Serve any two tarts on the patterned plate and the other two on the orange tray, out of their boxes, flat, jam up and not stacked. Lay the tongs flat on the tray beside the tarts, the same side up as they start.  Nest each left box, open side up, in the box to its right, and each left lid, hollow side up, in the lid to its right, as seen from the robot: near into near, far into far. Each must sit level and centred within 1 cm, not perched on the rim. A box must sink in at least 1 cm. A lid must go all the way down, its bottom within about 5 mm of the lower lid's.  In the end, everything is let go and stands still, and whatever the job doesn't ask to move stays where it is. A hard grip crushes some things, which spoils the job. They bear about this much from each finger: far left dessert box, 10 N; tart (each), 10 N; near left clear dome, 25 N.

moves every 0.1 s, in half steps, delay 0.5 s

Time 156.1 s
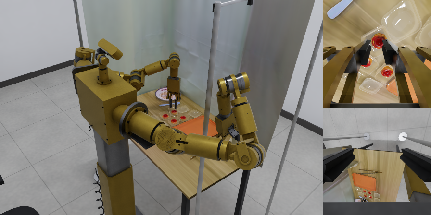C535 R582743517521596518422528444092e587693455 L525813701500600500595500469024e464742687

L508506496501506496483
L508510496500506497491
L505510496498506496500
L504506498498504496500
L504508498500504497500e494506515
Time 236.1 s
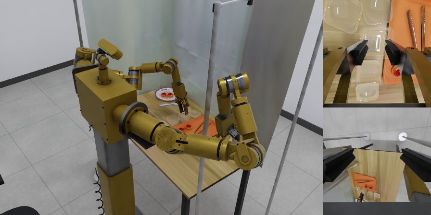C535 R582743517521596518422528443092e587693455 L543810681523597498561484422037e461739698

L506502495501500508500
L502492494e507472463
L502494494
L499500487e499502509
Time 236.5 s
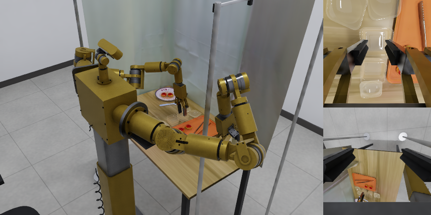C535 R582743517521596518422528443092e587693455 L541813683512599499562492422037e464733691

L501500496e497504515
L500500490e497502515
Le496498512
Le496498512
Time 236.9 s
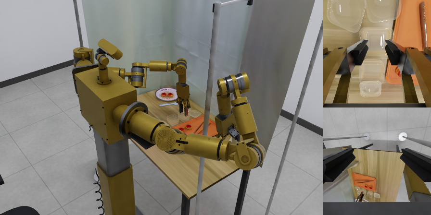C535 R582743517521596518422528443092e587693455 L542813683507600500562496422037e468722677

Le496498512
Le496498512
Le496498512
Le496496512
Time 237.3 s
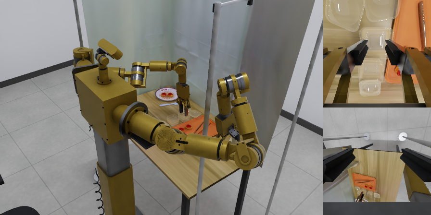C535 R582743517521596518422528443092e587693455 L543812682507600500562495422037e468723677

Le496496512
Le496496512
Le496496512
Le496496512
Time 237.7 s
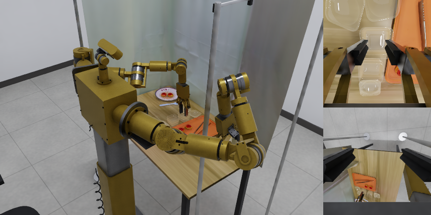C535 R582743517521596518422528443092e587693455 L542813682507600500562495422037e468723677

L500500500500500500494
L500500500500500500494
L500500500500500500495
hold
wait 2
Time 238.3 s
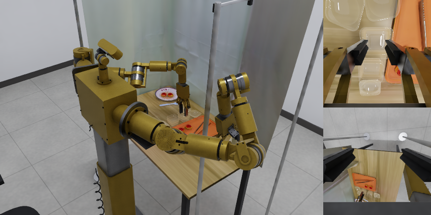C535 R582743517521596518422528443092e587693455 L542813682507600500562495422037e468723677

hold
hold
hold
L500488500
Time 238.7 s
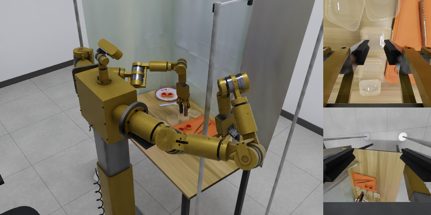C535 R582743517521596518422528443092e587693455 L542813682507600500562495422032e468723677

L500474500
L503466530504512491540
L505464558511522481540
L501490597517534473540e448622623
L509504606518542466524
L504526597516534472512
L498544585514526478500
L496544549508516489500
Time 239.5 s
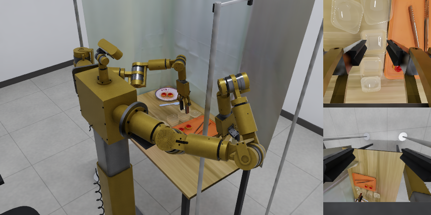C535 R582743517521596518422528443092e587693455 L544805684512599502557494418053e466727683

L493542520
L499522504
L499506502
hold
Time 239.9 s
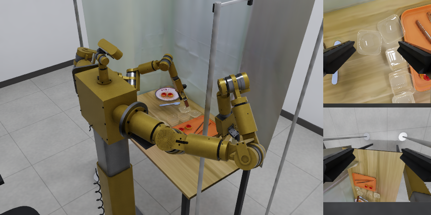C535 R582743517521596518422528443092e587693455 L546806703535593507531496405085e455748704

hold
hold
hold
L504518498501500498500
